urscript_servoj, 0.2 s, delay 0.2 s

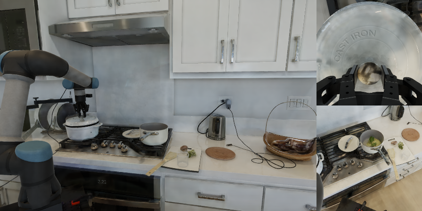R joints -128 -69 85 -107 -90 16, 281 582 216, 1 0 -100, 59 -80 0, 36. Camera 52 -829 512, 54 82 -17, 84 -55 -1
servoj([-2.2316, -1.2016, 1.4842, -1.8603, -1.5699, 0.2741])
rq_move(146)

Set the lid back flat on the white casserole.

servoj([-2.2331, -1.1908, 1.4937, -1.8725, -1.5702, 0.2741])
rq_move(255)
